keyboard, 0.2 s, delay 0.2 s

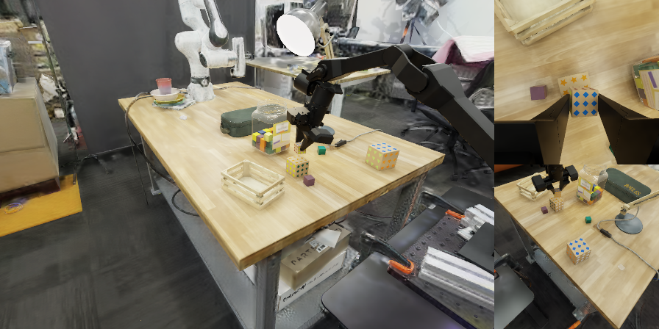R 167 365 764, -30 95 4, -27 -13 95, 28. Camera 471, -1 49 87, 100 1 0

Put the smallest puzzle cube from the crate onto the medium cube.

> x28
